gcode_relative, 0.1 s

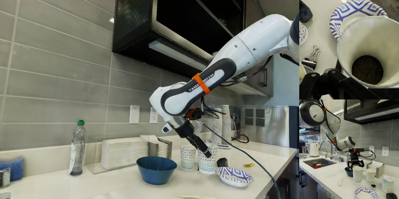R 557 -81 122, -41 -57 -71, -80 59 -2, 77. Camera 232 538 287, 76 -65 8, -66 -75 7

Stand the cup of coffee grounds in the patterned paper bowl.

G91 G1 X-0.1 Y0.0 Z1.3 A0.0 B0.0 C0.0 S77.0
